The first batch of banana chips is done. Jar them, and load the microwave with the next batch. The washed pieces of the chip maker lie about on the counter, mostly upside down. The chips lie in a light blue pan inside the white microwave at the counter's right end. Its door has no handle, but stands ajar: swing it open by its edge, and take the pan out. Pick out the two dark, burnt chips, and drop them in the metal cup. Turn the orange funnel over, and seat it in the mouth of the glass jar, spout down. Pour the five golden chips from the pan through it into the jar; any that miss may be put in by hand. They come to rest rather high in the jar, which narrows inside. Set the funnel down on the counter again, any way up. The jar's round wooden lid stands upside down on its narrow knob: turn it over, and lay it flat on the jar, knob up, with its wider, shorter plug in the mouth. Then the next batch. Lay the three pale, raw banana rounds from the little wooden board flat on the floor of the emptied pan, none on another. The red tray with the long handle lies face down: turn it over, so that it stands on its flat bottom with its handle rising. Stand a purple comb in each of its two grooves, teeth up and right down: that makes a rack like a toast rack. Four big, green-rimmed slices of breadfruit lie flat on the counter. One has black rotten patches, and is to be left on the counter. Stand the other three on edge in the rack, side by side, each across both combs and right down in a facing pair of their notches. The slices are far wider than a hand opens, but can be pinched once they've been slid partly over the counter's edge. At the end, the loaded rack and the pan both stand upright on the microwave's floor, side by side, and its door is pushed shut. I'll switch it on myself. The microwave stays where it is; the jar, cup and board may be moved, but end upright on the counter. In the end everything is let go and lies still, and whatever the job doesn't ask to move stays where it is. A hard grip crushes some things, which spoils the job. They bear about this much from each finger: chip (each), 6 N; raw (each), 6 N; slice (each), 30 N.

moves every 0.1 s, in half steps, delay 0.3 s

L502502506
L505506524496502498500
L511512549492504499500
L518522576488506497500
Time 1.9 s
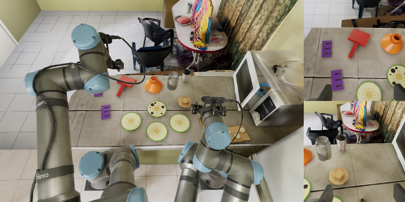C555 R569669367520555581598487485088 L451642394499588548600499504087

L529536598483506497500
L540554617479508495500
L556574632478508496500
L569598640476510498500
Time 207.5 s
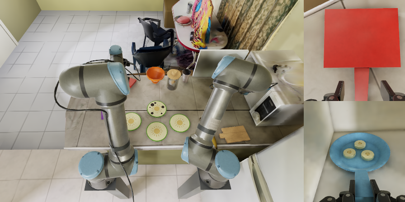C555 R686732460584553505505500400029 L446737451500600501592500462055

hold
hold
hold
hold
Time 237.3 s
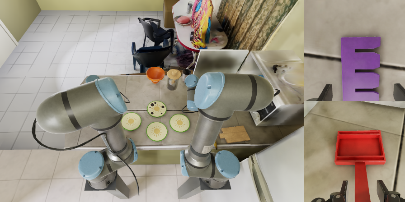C555 R602732423560577523536500407046 L423744396500600500598500518080

L499508498
L499508498
L499508498
L499508498
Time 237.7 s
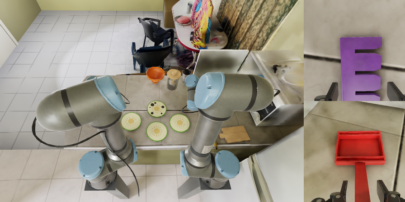C555 R602732423560577523536500407046 L423746395500600500598500517072

L499506498
L499506498
L499506498
L499506498
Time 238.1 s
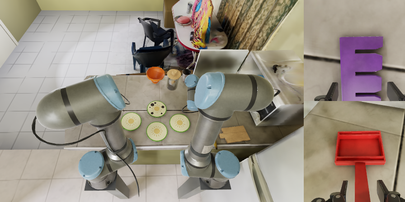C555 R602732423560577523536500407046 L423748395500600500598500517072

L499506498
L499506498
L499506498
L499506498
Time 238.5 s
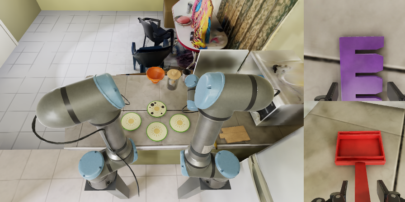C555 R602732423560577523536500407046 L423748395500600500598500517072

L499506498
L499504498
hold
hold
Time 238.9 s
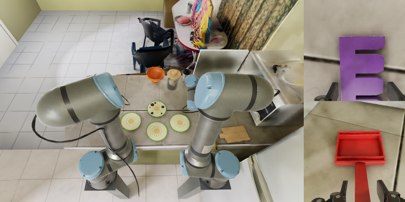C555 R602732423560577523536500407046 L423749395500600500598500517072

hold
L500500500500500500460
L500500500500500500460
L500500500500500500460
L500500500500500500460
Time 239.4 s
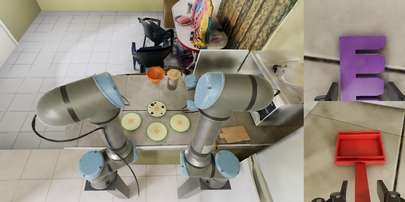C555 R602732423560577523536500407046 L423750395500600500598500517072

L500500500500500500460
L500500500500500500460
L500488500
L500476500
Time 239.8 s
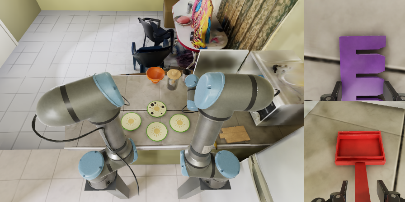C555 R602732423560577523536500407046 L423750395500600500598500517062

L498466501
L498474501
L498486501
L500496503
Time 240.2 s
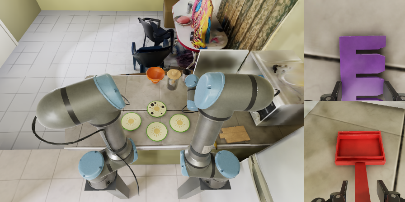C555 R602732423560577523536500407046 L423747395500600500598500517062

hold
hold
hold
hold
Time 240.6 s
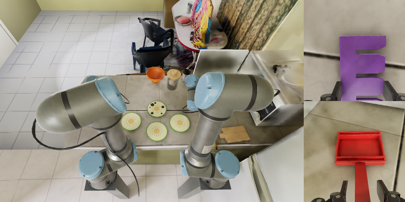C555 R602732423560577523536500407046 L423745395500600500598500517061

L511496509503498498490
L545486532510496493490
L594472565518494484490
L648452593526492474490
L696432601529490465490
L737414590527492456490
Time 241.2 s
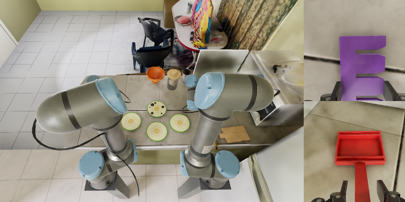C555 R602732423560577523536500407046 L428744398503600504598496519061

L767394569521494448490
L781382537515498442490
L776372503507500441490
L754376473500504446490
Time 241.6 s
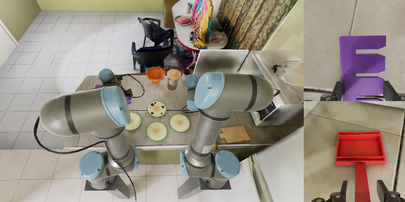C555 R602732423560577523536500407046 L465731415525594521593470522061

L715386456495508452490
L664408451493508463490
L602440464495506476490
L544472483497502490490
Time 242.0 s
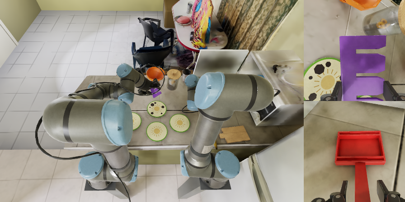C555 R602732423560577523536500407046 L513709416557579524576439520061

L510492497
hold
hold
hold
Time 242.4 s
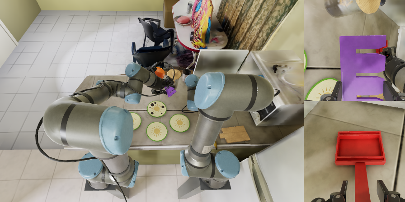C555 R602732423560577523536500407046 L531699410568570519568429520061

R501500502501502502500
R502500506500506507500
R503502510499512516500
R505498514497518527500
R506494515496524532500
R507484513495530538500
R503474508495536541500
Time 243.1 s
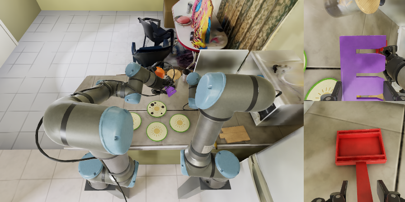C555 R602732424556581520532502405046 L531699410568570519568429520061

R501462502496540545500
R496452495496542545500
R495442489494544543500
R491436487494544539500
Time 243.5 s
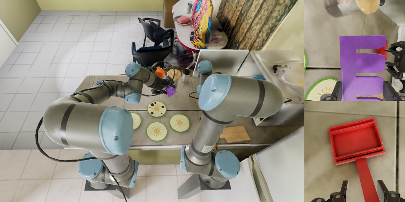C555 R603728426537593508511504401046 L531699410568570519568429520061

R489434485494540536500
R488440487495534531500
R491450487496526522500
R494470492498516514500
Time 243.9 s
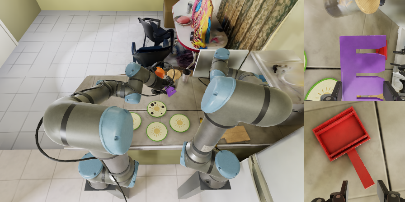C555 R602718424512599498483500401046 L531699410568570519568429520061

R496486495499506506500
hold
hold
hold
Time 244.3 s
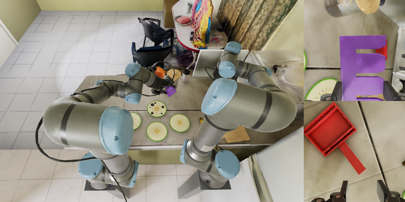C555 R600710422498600495469495405046 L531699410568570519568429520061

hold
R493500500500502503500
R477500502497510507500
R449498505496518515500
R423496506494528522500
R402492504490534527500
R386486503483542532500
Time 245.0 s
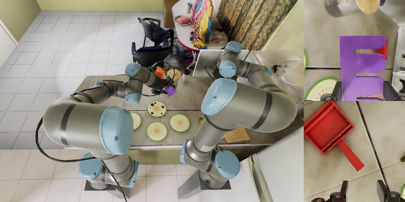C555 R598709422494600495465493406046 L531699410568570519568429520061

R374478500479546535500
R368470499474550536500
R367462497470550534500
R369458496465550533500
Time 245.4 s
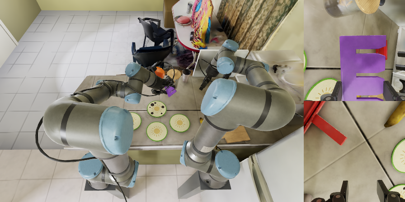C555 R580707423475596491447479418046 L531699410568570519568429520061

R376454496463548531500
R388454495462544530500
R403454496466538525500
R420460496468532521500
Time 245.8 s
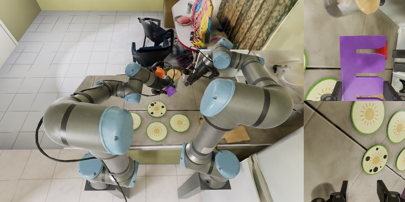C555 R556700422451586485432452444046 L531699410568570519568429520061

R440468499475524513500
R463482500484514509500
R483494500492506503500
hold
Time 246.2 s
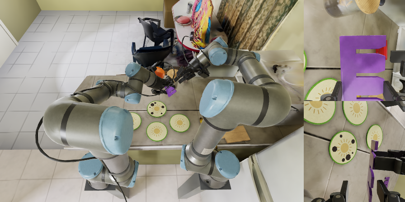C555 R538691421435574481431433473046 L531699410568570519568429520061

hold
hold
hold
hold
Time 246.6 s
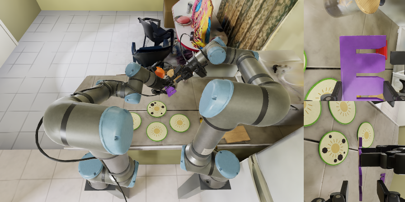C555 R535690421432571480432430480046 L531699410568570519568429520061

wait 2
R497504500498500501474
R492508499500500503474
R489512498500500503475
R489512498500500503490
R490510497
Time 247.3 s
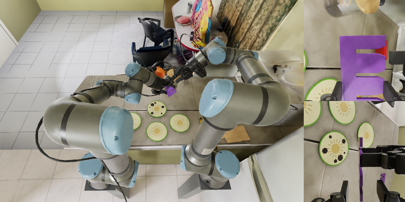C555 R535690421432571480432429480038 L531699410568570519568429520061

R492510499
R492508499
R492508499
R493506497
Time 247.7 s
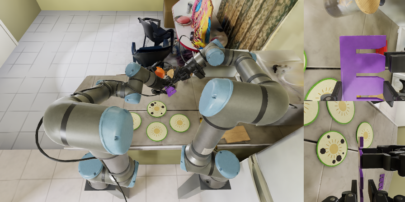C555 R533692421431570480433428480020 L531699410568570519568429520061

R494508499
R494506499
R494506499498502501500
R496504498
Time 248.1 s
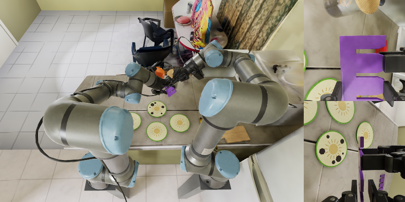C555 R532693421431570480433428480020 L531699410568570519568429520061

R496504498
R496506498
R494504499
R496504501
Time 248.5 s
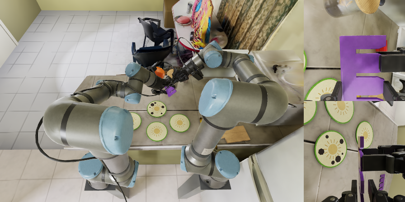C555 R531694421431569480433428481020 L531699410568570519568429520061

R496504501500500503500
R497506500
R496506498
R496506498
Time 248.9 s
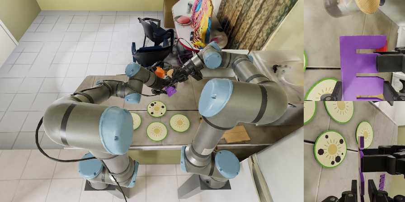C555 R530695420431569480433428481020 L531699410568570519568429520061

R497504500
hold
hold
hold
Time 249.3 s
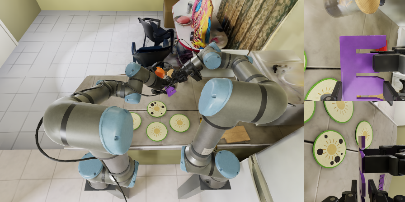C555 R530696420430569480434427481020 L531699410568570519568429520061

hold
R500500500500500500480
R500500500500500500480
R500500500500500500481
R500500500500500500494
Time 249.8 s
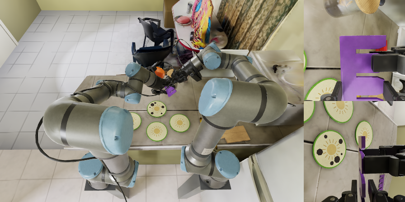C555 R529696420430569480434427481020 L531699410568570519568429520061

R500500500500500500495
R500500500500500500495
L499500498500500500518
L499500498500500500518
L499500498500500500518
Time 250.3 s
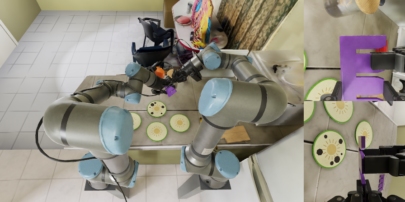C555 R529696420430569480434427481006 L531699410568570520568429520061

L500498500501500502514
hold
hold
hold
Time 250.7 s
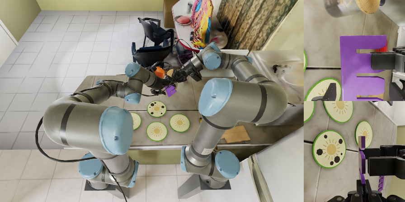C555 R529696420430569480434427481006 L531699410568570520568429520078

hold
L485482496
L455452488
L442440485
L461462491
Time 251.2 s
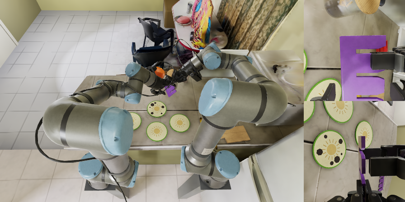C555 R529696420430569480434427481006 L531699410568571520568429519079

L489490498
hold
hold
hold
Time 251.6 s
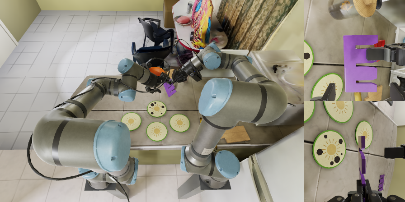C555 R529696420430569480434427481006 L523691408568571520568429519079

L487508512500500503500
L451530545504498512500
L395560590506496525500
L336590625509496540500
L282612639505498551500
L239628634499502557500
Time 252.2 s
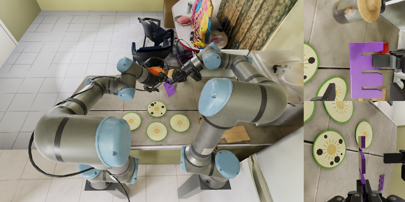C555 R529696420430569480434427481006 L521692410566572520570431519079

L321586580497502537500
L305588561492506537500
L269598548488508541500
L297584543489508535500
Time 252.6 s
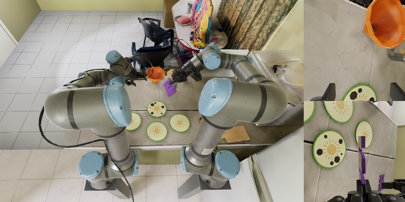C555 R529696420430569480434427481006 L484711434542587524587453518079

L308578517485508531500
L298580503479510530500
L249596494474512536500
L308572480477512526500
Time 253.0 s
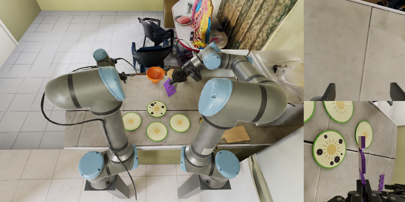C555 R529696420430569480434427481006 L444729445519597516596478516079

L381544482486508515500
L449520490492504506500
L488506497
hold
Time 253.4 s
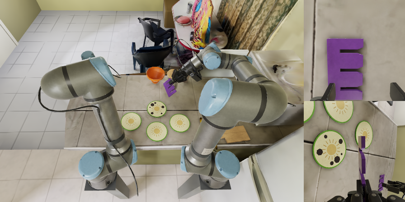C555 R529696420430569480434427481006 L406743443501600502599498510079

hold
hold
R527512510505500496495
R603544537519498482495
